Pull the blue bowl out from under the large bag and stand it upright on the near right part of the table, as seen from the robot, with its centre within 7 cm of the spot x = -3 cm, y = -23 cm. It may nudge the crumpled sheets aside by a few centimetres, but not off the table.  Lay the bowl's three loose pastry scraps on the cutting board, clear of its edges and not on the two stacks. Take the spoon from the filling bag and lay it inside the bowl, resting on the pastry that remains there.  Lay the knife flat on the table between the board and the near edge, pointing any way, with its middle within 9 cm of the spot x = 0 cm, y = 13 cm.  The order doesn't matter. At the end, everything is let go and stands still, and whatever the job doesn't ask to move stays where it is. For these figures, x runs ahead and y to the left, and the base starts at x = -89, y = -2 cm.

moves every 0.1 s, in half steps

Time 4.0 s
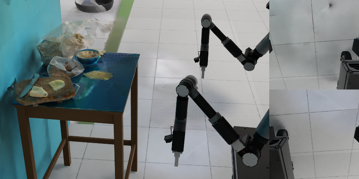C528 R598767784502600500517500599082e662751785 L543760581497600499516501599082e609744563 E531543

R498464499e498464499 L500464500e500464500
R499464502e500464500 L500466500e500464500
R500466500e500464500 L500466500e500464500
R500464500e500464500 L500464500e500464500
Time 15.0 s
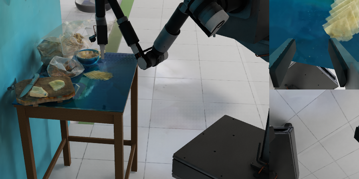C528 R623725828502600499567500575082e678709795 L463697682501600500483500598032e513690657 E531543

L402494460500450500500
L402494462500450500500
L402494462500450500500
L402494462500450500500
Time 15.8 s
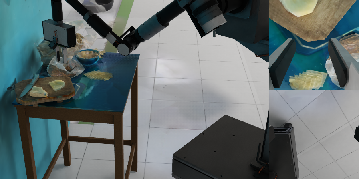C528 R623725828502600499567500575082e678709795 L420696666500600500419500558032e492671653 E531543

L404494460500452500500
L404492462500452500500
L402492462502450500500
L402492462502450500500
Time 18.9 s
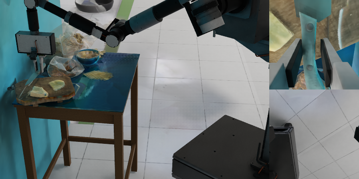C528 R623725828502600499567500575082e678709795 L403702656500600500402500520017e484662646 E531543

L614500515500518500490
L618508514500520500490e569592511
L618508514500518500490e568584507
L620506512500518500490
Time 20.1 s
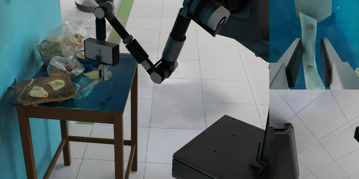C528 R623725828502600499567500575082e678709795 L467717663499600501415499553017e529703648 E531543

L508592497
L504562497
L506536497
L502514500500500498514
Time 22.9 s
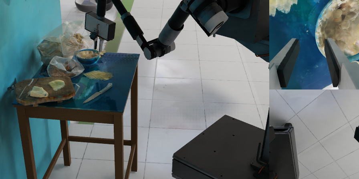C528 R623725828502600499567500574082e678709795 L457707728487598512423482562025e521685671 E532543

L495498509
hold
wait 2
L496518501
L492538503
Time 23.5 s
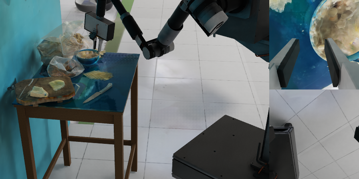C528 R623725828502600499567500574082e678709795 L455709729486598512424482562025e519685670 E532543

L492542503
L494538501498502498500e480512469
L496534501e474510466
L494532499
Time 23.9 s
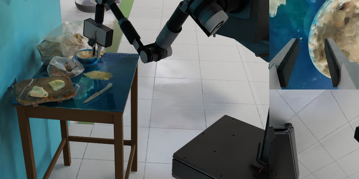C528 R623725828502600499567500574082e678709795 L454717729487599511424483563025e517688666 E532543

L496518499
hold
L500500500500500500475
L500500502500500500475
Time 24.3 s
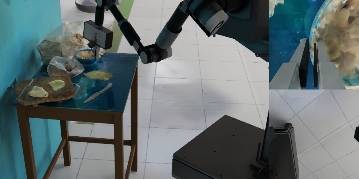C528 R623725828502600499567500574082e678709795 L454719729487599511424483563003e517688665 E532543

L500498500
hold
hold
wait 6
L517500495
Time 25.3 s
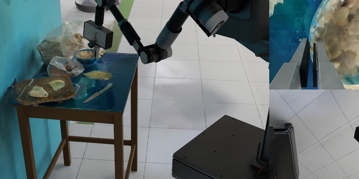C528 R623725828502600499567500574082e678709795 L454719729487599511424483563003e517689665 E532543

L532500488
L548500486
L560498484e520530472
L565500491e518528473
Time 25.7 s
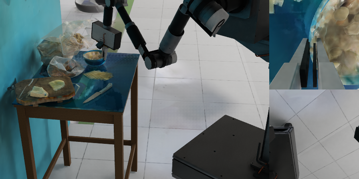C528 R623725828502600499567500574082e678709795 L466719726488599511424484563003e522694662 E532543

L564502495
L564500507
L566502517
L565502521e511510492
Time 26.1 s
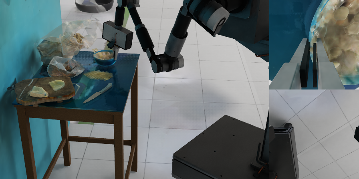C528 R623725828502600499567500574082e678709795 L479719728488599511424484563003e529698661 E532543

L563500524e502508489
L558500520
L561500524
L546502520e501502496
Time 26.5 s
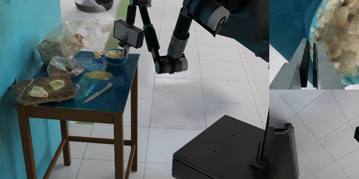C528 R623725828502600499567500574082e678709795 L492719733487599511424484563003e532699661 E532543

L531502515e484500489
L513502504500500502518
L502500500500500500518
L502500500500500500505
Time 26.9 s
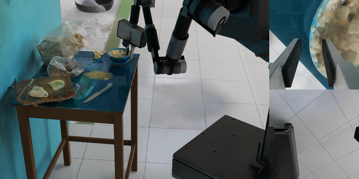C528 R623725828502600499567500574082e678709795 L495719734487599511424483563020e530699661 E532543

hold
hold
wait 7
L496472501498504498540
L492446501495508497540
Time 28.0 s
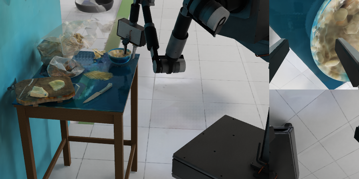C528 R623725828502600499567500574082e678709795 L494716733488599510425485564053e528696662 E532543

L467444518493520493529
L447450532488532488516e408420534
L437450533485534486500e400406533
L430448530486534490500
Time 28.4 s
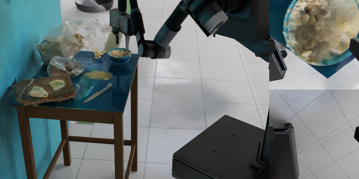C528 R623725828502600499567500574082e678709795 L485706740499600502442498581076e513682670 E532543

L460468517493518495500
L487486504
hold
hold
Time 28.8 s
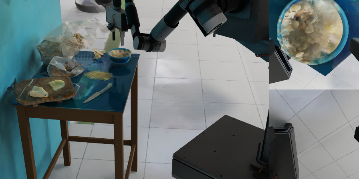C528 R624725828502600499567500574082e678709795 L481703741500600500446500584076e509676672 E532543

L504510499501524496460
L506522499503546491460
L503524495502548489471
L506524497502548489482
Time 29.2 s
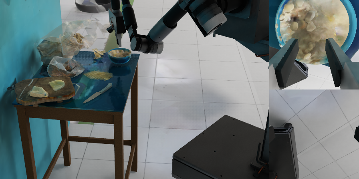C528 R624725828502600499567500574082e678709795 L483707741507600501476501597025e506676669 E532543

L504524497503548491494
L504524497503548491500
L501536496501528496500
L500546498500506498500
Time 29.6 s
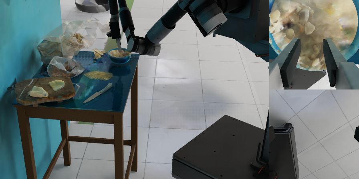C528 R624725828502600499567500574082e678709795 L484714741512599501502499600022e503676666 E532543

L501530496
L502506498
hold
hold
L502510498500512486500
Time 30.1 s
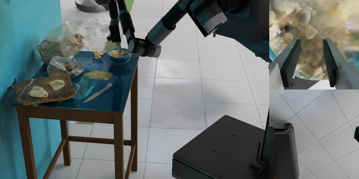C528 R624725828502600499567500574082e678709795 L484717741515599499505500600022e503677665 E532543

L503520495498524474500
L499520496497512484500
L498518498
L500518500
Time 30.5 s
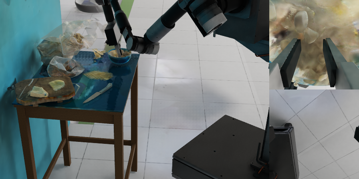C528 R624725828502600499567500574082e678709795 L484721740524597497513500599022e502675666 E532543

L500518500
L500510500
hold
L500500500500500500478
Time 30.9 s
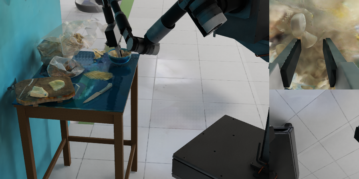C528 R624725828502600499567500574082e678709795 L484723741524597498513499599017e502676666 E532543

L500500500500500500478
L500502498500500500488
L500502498500500500488
L500500500500500500488
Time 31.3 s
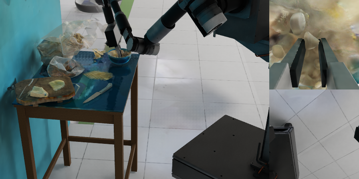C528 R624725828502600499567500574082e678709795 L484723741524597498513499599013e502676666 E532543

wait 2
L500494498
L500488498
L500478500
L500468502
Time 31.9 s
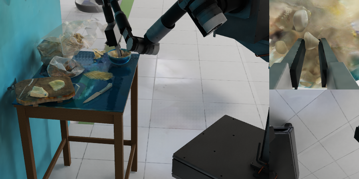C528 R624725828502600499567500574082e678709795 L484721740524597496513500599013e502675666 E532543

L498480502
L498494502
hold
hold
L495464497
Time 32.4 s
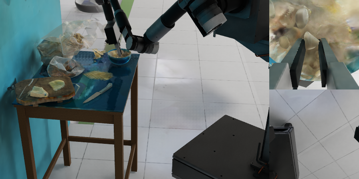C528 R624725828502600499567500574082e678709795 L484718740524597496513500599012e501674666 E532543

L490432492
L455446463503500504490
L421470432501500508490
L409488419501500508490
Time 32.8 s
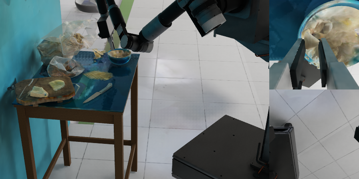C528 R624725828502600499567500574082e679709794 L473708731521598497513500599012e495671661 E532543

L406496415501500506490
L406498415499498506490
L406498415501498508490
L406498415501500508490
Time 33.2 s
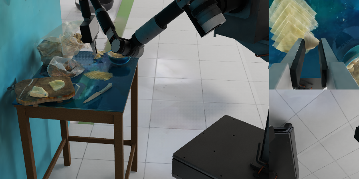C528 R624725828502600499567500574082e679709794 L453708713516599498514500599012e487670648 E532543

L406500415499500506490e472488446
L408496415501498506490e475486452
L408496415501498506490
L408498415501500506490
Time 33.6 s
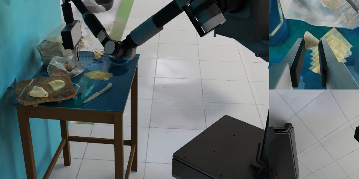C528 R624725828502600499567500574082e679709794 L433708695511599499514500599012e481667636 E532543

L406496415501498506490
L406496415499498506490
L408496415499500508490
L408496415501498508490
